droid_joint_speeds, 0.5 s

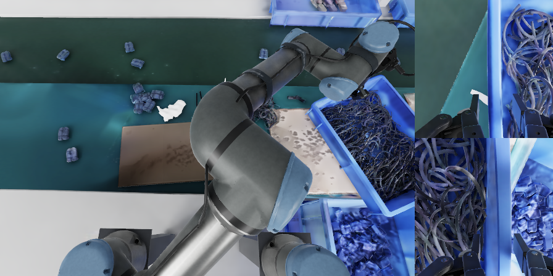R joints -138 -96 -126 -48 90 17, 195 -657 72, 0 0 -100, -91 -41 0, 38. L joints -133 -148 -48 -55 83 21, 557 -499 72, 14 -31 -94, -91 -41 0, 39. Camera 91 -14 769, 37 1 -93, 2 -100 -1

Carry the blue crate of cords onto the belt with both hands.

[0.00, 0.00, 0.01, -0.01, 0.00, -0.01, 1.00, 0.00, 0.00, 0.00, -0.01, -0.01, 0.01, 1.00]
